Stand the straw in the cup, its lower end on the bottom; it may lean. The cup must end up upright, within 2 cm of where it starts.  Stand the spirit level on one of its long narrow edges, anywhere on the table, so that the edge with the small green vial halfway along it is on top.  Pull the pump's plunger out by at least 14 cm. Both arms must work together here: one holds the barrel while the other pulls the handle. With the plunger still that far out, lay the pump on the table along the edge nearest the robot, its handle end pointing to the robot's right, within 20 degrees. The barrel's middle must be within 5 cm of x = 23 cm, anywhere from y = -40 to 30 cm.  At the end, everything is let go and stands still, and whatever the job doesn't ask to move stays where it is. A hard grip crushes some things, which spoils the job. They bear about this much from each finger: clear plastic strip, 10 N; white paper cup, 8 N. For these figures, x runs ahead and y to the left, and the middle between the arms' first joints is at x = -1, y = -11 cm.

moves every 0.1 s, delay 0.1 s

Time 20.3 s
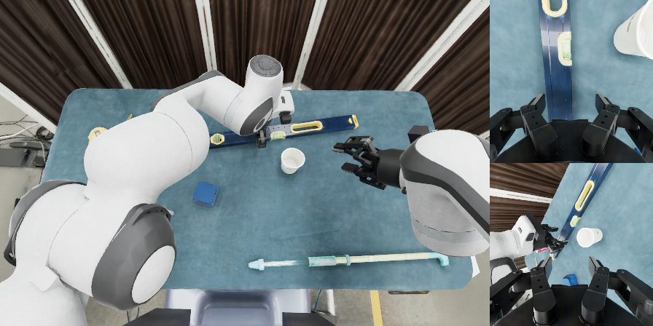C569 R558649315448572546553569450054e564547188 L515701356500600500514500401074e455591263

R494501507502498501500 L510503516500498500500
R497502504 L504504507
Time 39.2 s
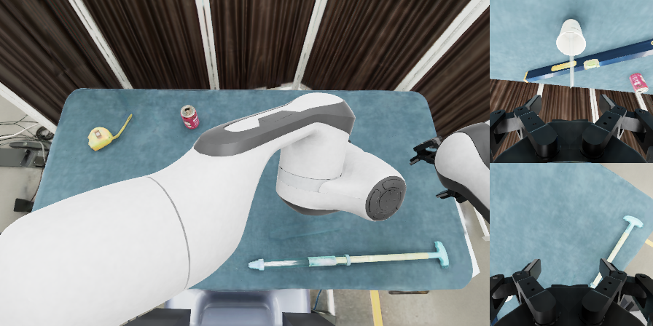C569 R610655303499600500549501413085e571548198 L541657329488577563402500482085e453562237

hold
hold
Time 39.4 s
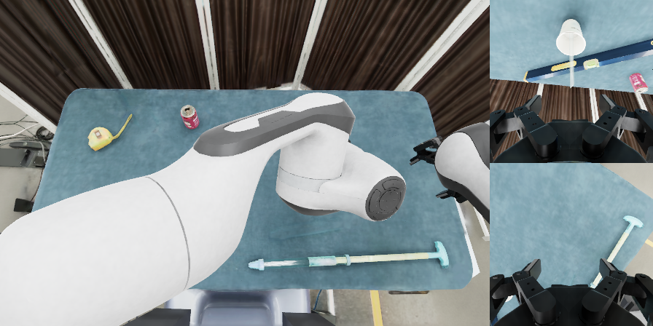C569 R610655303499600500549501413085e571548198 L541657329488577563402500482085e453562237

hold
hold
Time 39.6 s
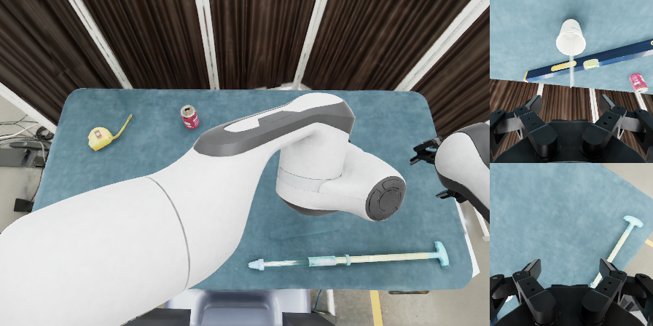C569 R610655303499600500549501413085e571548198 L541657329488577563402500482085e453562237

hold
hold
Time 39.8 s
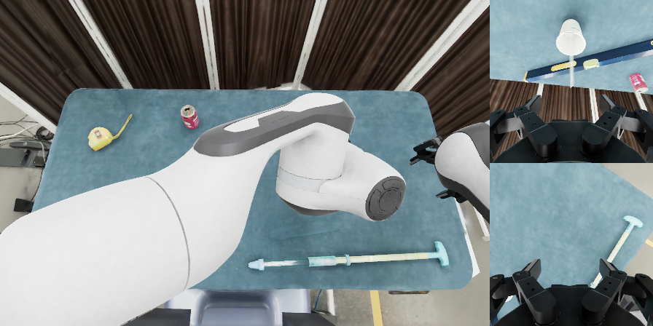C569 R610655303499600500549501413085e571548198 L541657329488577563402500482085e453562237

done
